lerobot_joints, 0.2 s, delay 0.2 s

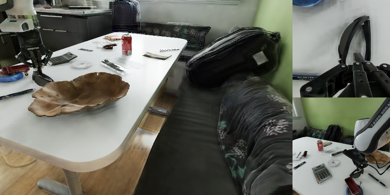R joints 65 34 -36 -127 41 151 89, 481 234 43, 0 0 -100, 100 -4 0, 1. Camera 274 -522 328, 66 56 -51, 66 -75 4
{"j1.pos": 65.1, "j2.pos": 33.9, "j3.pos": -35.7, "j4.pos": -126.6, "j5.pos": 41.0, "j6.pos": 150.6, "j7.pos": 89.1, "grip.pos": 2}

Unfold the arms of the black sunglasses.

{"j1.pos": 62.3, "j2.pos": 37.7, "j3.pos": -32.8, "j4.pos": -124.3, "j5.pos": 43.6, "j6.pos": 151.9, "j7.pos": 87.2, "grip.pos": 2}
